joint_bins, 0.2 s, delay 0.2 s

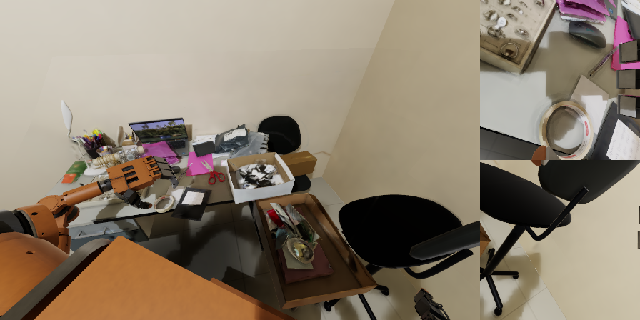R joints 95 -89 -128 -86 -109 118 121, 357 -440 71, 79 -1 -61, 31 86 39, 114, tips -129 -30 147, -226 -162 111, -204 -195 108, -176 -221 95. L joints -58 -68 -157 110 -123 -78 -91, 370 555 78, -2 25 -97, 96 28 6, 97, tips -132 45 139, -189 156 122, -165 186 120, -137 210 109. Torso joints 484. Base. Head 22 38. Camera 78 20 644, 73 30 -62, 38 -93 -1

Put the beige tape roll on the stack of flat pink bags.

128 128 128 128 128 128 128 255 128 128 128 128 128 128 128 128 128 128 128 128 134 131 132 127 122 135 132 203 128 128 128 128 128 128 128 128 128 128 128 128 128 128 128 128 128 128
